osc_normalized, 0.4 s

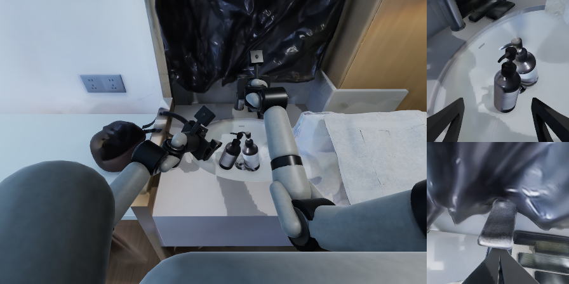R 725 -57 164, 93 14 -34, 15 -99 -1, 0. L 547 61 71, 63 -63 -46, -75 -65 -13, 67. Base. Camera 65 59 538, 70 0 -71, 0 -100 0

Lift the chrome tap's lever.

[0.007, 0.002, 0.076, -0.001, 0.016, 0.003, 1.00, 0.000, 0.000, 0.000, 0.000, 0.000, 0.000, -0.50, 0.000, 0.000, 0.000]
